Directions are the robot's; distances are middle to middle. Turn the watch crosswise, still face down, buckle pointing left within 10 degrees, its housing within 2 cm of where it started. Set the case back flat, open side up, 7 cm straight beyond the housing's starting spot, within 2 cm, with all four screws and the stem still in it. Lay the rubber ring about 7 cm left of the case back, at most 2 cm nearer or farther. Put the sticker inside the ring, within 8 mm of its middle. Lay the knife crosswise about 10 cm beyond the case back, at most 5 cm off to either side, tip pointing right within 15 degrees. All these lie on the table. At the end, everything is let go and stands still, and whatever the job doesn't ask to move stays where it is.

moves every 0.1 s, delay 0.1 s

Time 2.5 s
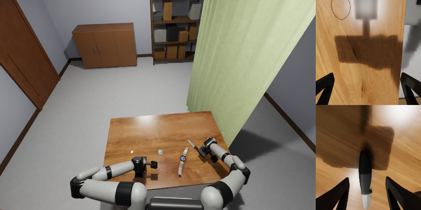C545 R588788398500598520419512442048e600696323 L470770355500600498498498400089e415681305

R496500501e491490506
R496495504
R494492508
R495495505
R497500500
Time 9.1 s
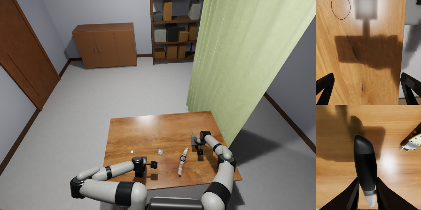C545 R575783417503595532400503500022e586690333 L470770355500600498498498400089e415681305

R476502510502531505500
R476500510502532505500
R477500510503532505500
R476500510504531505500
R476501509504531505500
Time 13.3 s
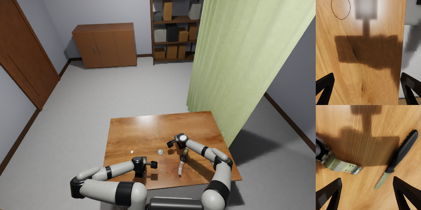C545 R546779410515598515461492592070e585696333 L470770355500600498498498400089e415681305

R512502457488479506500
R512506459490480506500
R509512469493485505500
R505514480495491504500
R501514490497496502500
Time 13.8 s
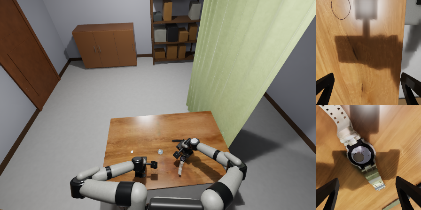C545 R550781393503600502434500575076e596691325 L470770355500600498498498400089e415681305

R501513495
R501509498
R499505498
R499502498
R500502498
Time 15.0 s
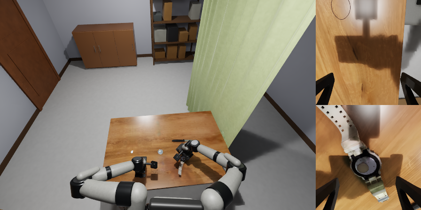C545 R549786390501600500431501572075e596694325 L470770355500600498498498400089e415681305

R499526495499500501495
R500524496
R499514499
R498508500
R499507501
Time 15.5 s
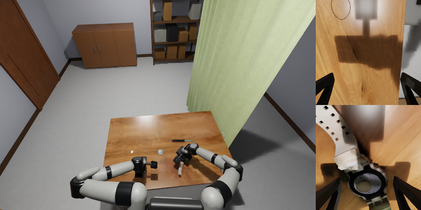C545 R549796389500600499431501572069e595699326 L470770355500600498498498400089e415681305

R500505501500500500495
R499502500500500500495
R499499501501499500492
R499499501501500500492
R500499500500500500492
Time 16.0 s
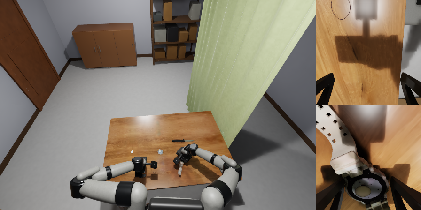C545 R549798389500600500431500572059e594700327 L470770355500600498498498400089e415681305

R500499500500500500492
R500499501500500500492
R500499501500500500492
R500499500500500500495
R500499500500500500495
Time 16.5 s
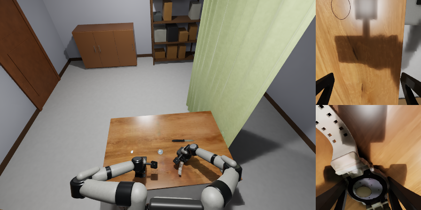C545 R549798389500600500431500572052e594700327 L470770355500600498498498400089e415681305

R500493500500500500506
R500488500
R500483501
R502482501
R502489500
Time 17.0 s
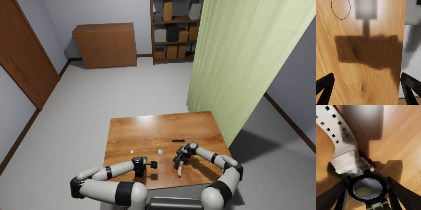C545 R548794389500600500430500571052e595698326 L470770355500600498498498400089e415681305

R502495500
hold
hold
hold
hold
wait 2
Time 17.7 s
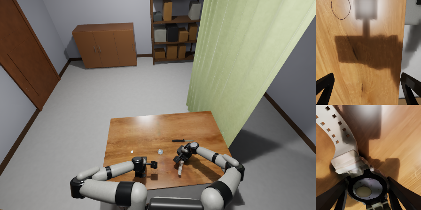C545 R549792389500600500430500571052e596696326 L470770355500600498498498400089e415681305

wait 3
R500500500500497500500
R500500500500494500500
R500500501501483500500
R501501503502474499500
R501500504502468499500
R497499504502464500500
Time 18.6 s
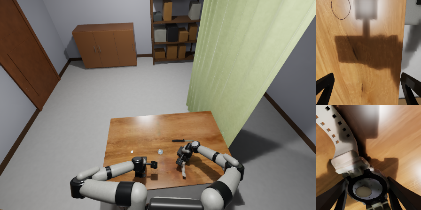C545 R549792388501600499414501550052e595695327 L470770355500600498498498400089e415681305

R497498505502463501500
R498498504502464500500
R498499503502464499500
R497499503501463499500
R497499503501464500500
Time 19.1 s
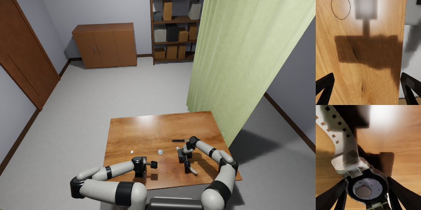C545 R550792389501600503401501487052e589696331 L470770355500600498498498400089e415681305

R497500502501464500500
R498502499500464499500
R495503495499464498500
R495504496500466498500
R496504499501469499500
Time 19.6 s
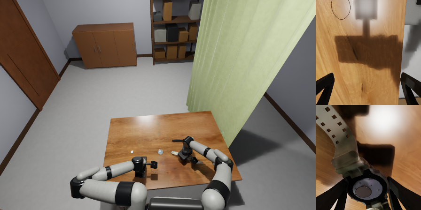C545 R550792389501600504424503435052e585698333 L470770355500600498498498400089e415681305

R497504504502480500500
R499508504501490499500e476483507
R501511503500496499500e475485507
R497505506
R493500507
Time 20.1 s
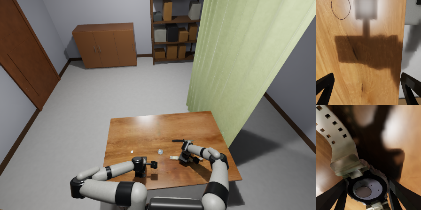C545 R550797388500600505449504414052e578692335 L470770355500600498498498400089e415681305

R498503501
R500502500500500500517e492496502
R500502499499500500517e492496501
R498499502500500499511
R497500501
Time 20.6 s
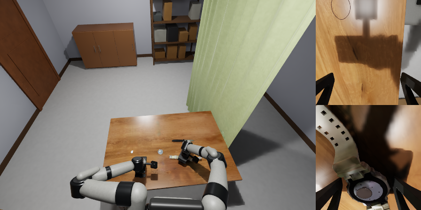C545 R549797389500600506449505414067e575691336 L470770355500600498498498400089e415681305

R499502499
R502502499
R502501499
hold
hold
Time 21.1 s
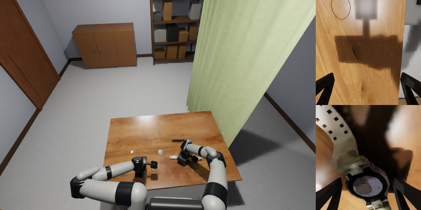C545 R549797390500600506449505414068e574691336 L470770355500600498498498400089e415681305

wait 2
R500491501
R500482500
R499470501
R501464501500501501500e500468495
R494473504500508501500e494479499
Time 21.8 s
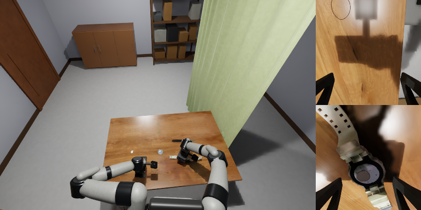C545 R548791389500600505449505414068e574687336 L470770355500600498498498400089e415681305

R484483509500514501500
R467494510500521501500
R462501508499527501500
R458504507498530502500
R458503508497530502500
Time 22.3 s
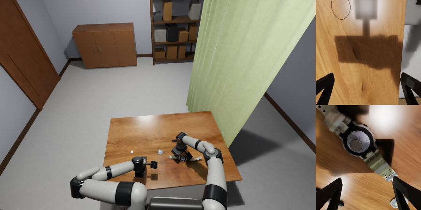C545 R539784394501600506426504433068e569684338 L470770355500600498498498400089e415681305

R458503508497530501500
R457502508498530501500
R455501508498530502496
R456501511499530502500
R459505510499529501500
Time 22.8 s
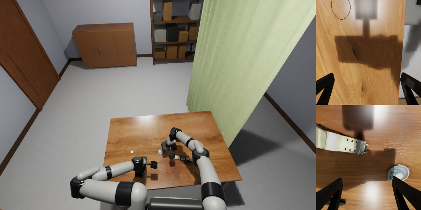C545 R518784401501600502401501488065e554691341 L470770355500600498498498400089e415681305

R460509508498528500500
R469514504498520501500
R478516500498513501500e482514499
R491516499499506500500
R499514499
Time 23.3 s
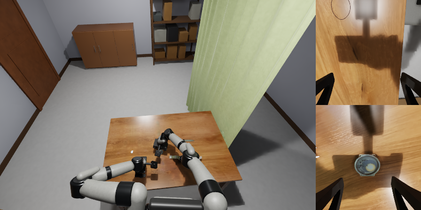C545 R503789405499600500403499524064e542696342 L470770355500600498498498400089e415681305

R502510499
R501505499
hold
hold
hold
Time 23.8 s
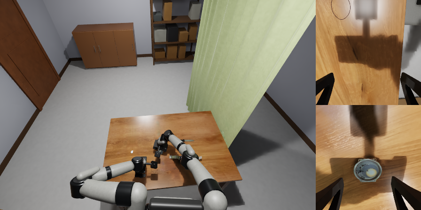C545 R503792405500600500403500525064e542698342 L470770355500600498498498400089e415681305

hold
R500506500
R499512500
R499516497
R498515496
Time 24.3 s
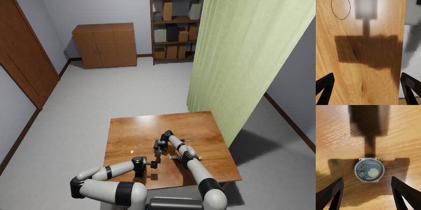C545 R504795406501600500404501527064e542701342 L470770355500600498498498400089e415681305

R499508498
R499505499
R499504500
R499503499500499500495
R500502498499499500495
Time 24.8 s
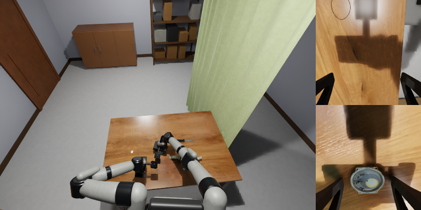C545 R503798405500600500404500526063e544705342 L470770355500600498498498400089e415681305

R500500499500499500495
R500501499500500500495
R500500500500500500495
R500500500499500501495
R501500500500500500495
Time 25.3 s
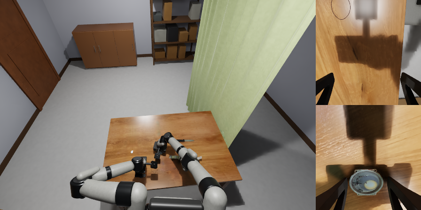C545 R503798405500600500403500526052e544706342 L470770355500600498498498400089e415681305

R501500500500499499495
R500500501500500500495
R501501500500500500495
R499500499500500500495
R500500500500501500495
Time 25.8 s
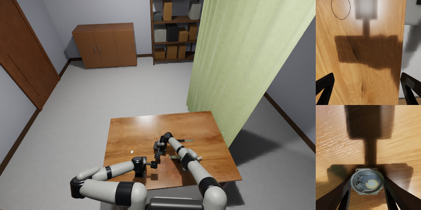C545 R503798405501600500403501525044e544706342 L470770355500600498498498400089e415681305

R501500500500500500495
R501500500500500500495
R501497501500500500509
R501494501
R501491501
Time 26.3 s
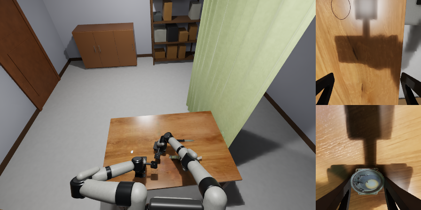C545 R503798405501600499403501525043e544705342 L470770355500600498498498400089e415681305

R499488502
R498491503
R499495504e503499500
R497497502
R498498501
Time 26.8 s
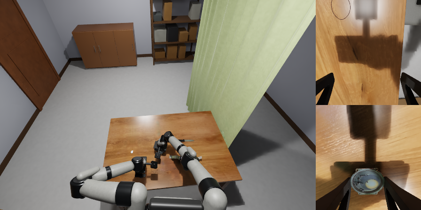C545 R503796405501600499403501524043e543702342 L470770355500600498498498400089e415681305

hold
R500498502
R499499501
hold
hold
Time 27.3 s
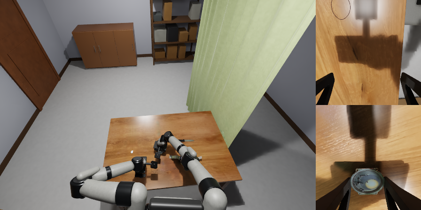C545 R503796405501600499403501525043e543702342 L470770355500600498498498400089e415681305

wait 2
R504500501500502500500
R507500502500504500500
R521499506500512500500
R534499510500519500500
R547498514501523499500
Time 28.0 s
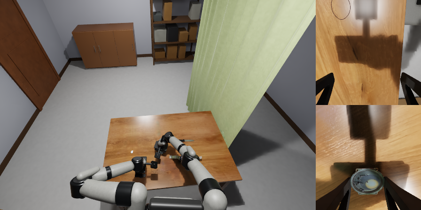C545 R505796404500600499405501531043e543701342 L470770355500600498498498400089e415681305

R550496514502525500500e543492501
R550497510501525500500e549493501
R551497507500525500500
R554500504500525499500
R551499502500524499500
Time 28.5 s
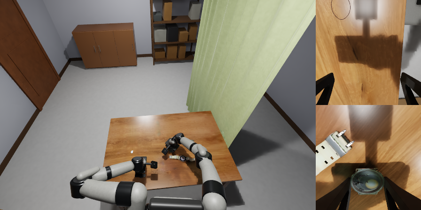C545 R530796408500600499430501571043e561696340 L470770355500600498498498400089e415681305

R545499501500523500500
R543501501501523500500
R533504499501517500500
R522505498500510500500
R508505499500504501500
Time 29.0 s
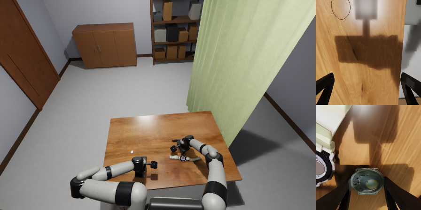C545 R550797407501600499459501591043e573694337 L470770355500600498498498400089e415681305

R500505500
R499505500
R498503500
R498501501
R498500501
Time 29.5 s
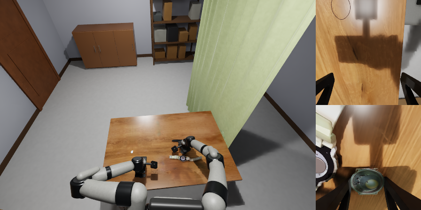C545 R552798406501600499461502592043e574695337 L470770355500600498498498400089e415681305

R498500501
R498500501
R498501501
hold
hold
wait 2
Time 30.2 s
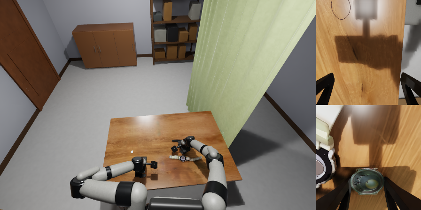C545 R551798406500600499461501592043e574695337 L470770355500600498498498400089e415681305

R500500500500500500514
R500500500500500500510
R500500500500500500505
hold
hold
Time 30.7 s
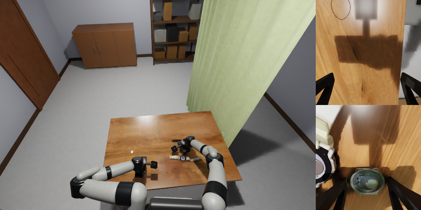C545 R551798406500600499462501592054e574695337 L470770355500600498498498400089e415681305

hold
R500495500
R500490500
R501479500 L503502502
R502468501 L507504505500501500500
R507461500 L520514513500503500482e512511526
R509458498 L531523522501505500482e519521537
R521457487 L542530526501507499480
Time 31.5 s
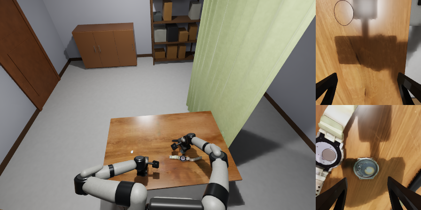C545 R550786406499600499460500592053e578686335 L474775358499600497496497400075e418685311

R533458477 L546534529502507499491
R549463468 L534535518500504500495
R556467464501503498500 L525530510500503499500
R556477460 L512520505
R553485459e535479456 L502515502
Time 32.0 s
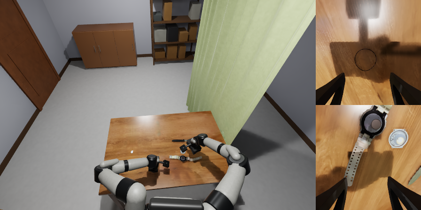C545 R567770391501600499461501592053e592669321 L491789367500600499487499401060e429699325

R551492458e532485457 L501508501
R553497457 L500505501
R550498461 L500502501
R543496466 L501501502
R527496478 L501501501
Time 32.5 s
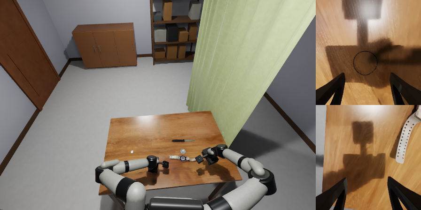C545 R590768369500600498462502593053e604662302 L490792367500600499488499401060e429701325

R516497487
R504498495
R500498498
R500499498
R500499498
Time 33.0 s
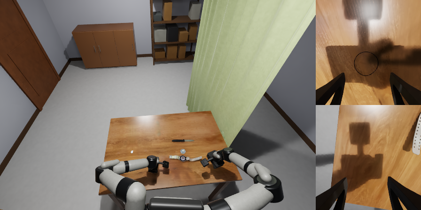C545 R595767365500600499463501593053e606660296 L491792367500600499488499401060e429701325

R500499498
R501499498
hold
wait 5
L501506501500500500496
L502513502
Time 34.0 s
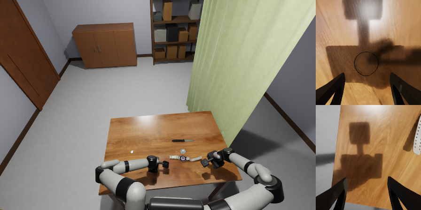C545 R595767364501600499462501593053e606660296 L491792368500600499488499401060e430702326

L502516500
L502514499
L501510500
L501507500
L500503501500500500495
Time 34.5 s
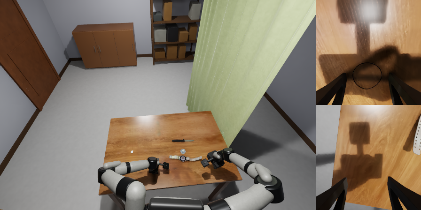C545 R595767364501600499462501593053e606660296 L491798368500600499488499401056e431706326

L500502500500500500495
L501502499500500500495
L500502498499500500495
L500502498499500500495
L500502498499500500495
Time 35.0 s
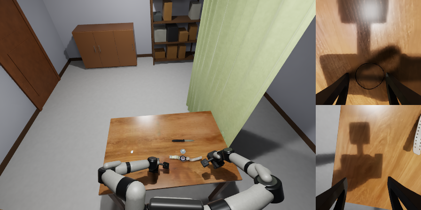C545 R595767364501600499462501593053e606660296 L491798369500600500488500401048e431706326

L500500498499500500495
L500500498499500500495
L500501498499500500495
L500500498499500500495
L500500498499500500495
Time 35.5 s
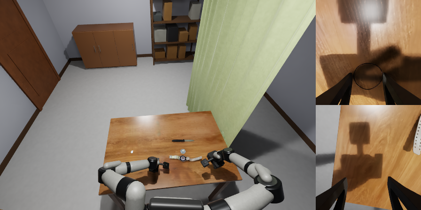C545 R595767364501600499462501593053e606660296 L491798369500600500488500401041e431706326

L500501498499500500495
L500500499500500500495
L500500499500500500495
L500494499500500500509
L500487499
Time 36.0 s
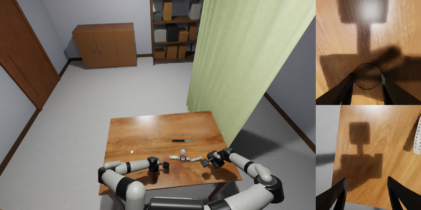C545 R595767364501600499462501593053e606660296 L491798369500600500488500401037e431706326

L499482500
L498480500
L496488500
L498495500
L498498499
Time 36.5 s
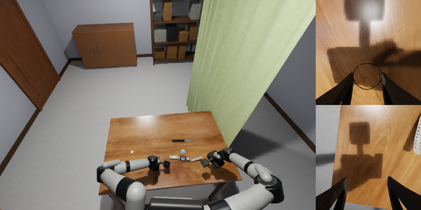C545 R595767364501600499462501593053e606660296 L493793369501600501486501401037e431703326

L498498499
L498498499
L498498499
L499498499
hold
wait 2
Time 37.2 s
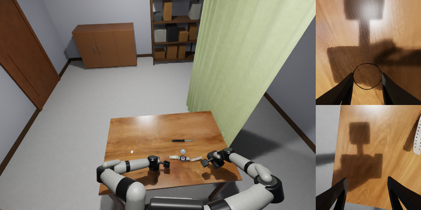C545 R595767364501600499462501593053e606660296 L492793368500600500487500401037e431702326

hold
L501496502
L503492504500501500500
L516488518500507500500
L528485530500513500500
L543488545502519499500
L549492550502522499500
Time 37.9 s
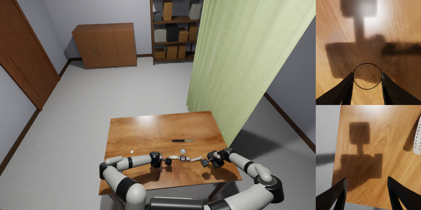C545 R595767364501600499462501593053e606660296 L498789375499600498476497403037e436700331

L552495553502523499500
L553495552501523499500
L553501550501522499500
L553506549501521499500
L545512536500517498500
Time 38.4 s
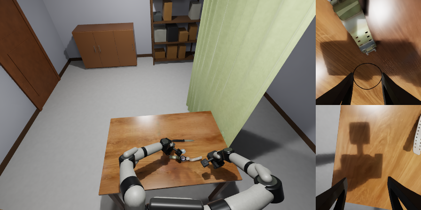C545 R595767364501600499462501593053e606660296 L521788401499600500442499419037e459703342

L538519521499514498500
L524521508499508499500
L511520502
L510514499
L503512500
